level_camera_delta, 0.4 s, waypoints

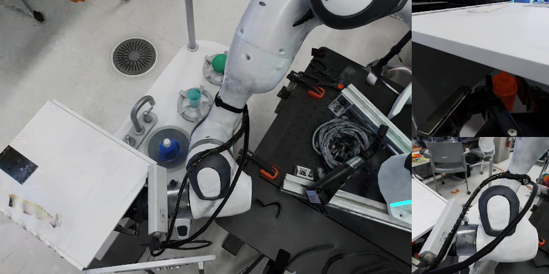R -241 776 114, -98 17 -7, -7 -1 100, 33. Camera 1081, 0 94 35, 100 0 0

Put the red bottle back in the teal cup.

R499508501499501500467
